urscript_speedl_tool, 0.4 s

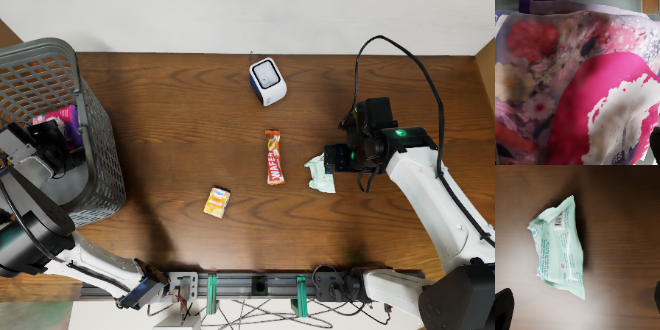R 257 652 237, -1 97 22, 100 0 2, 91. L -523 717 326, -27 70 66, -26 -72 65, 93. Camera 789, 1 94 33, 100 -1 0

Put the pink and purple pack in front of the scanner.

speedl(in_tool([0.000, 0.000, 0.000, 0.00, 0.00, 0.00]), a=5) # right
rq_move(15) # right
speedl(in_tool([-0.004, 0.037, -0.036, -0.16, -0.04, 0.01]), a=5) # left
rq_move(12) # left
